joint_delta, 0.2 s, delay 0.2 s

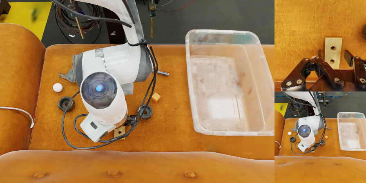R joints -4 86 5 -81 -15 162 11, 553 27 17, -8 1 -100, 2 100 1, 57. Camera 730 95 657, -44 0 -90, 1 100 0

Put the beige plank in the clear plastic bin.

R509524495527502513503491
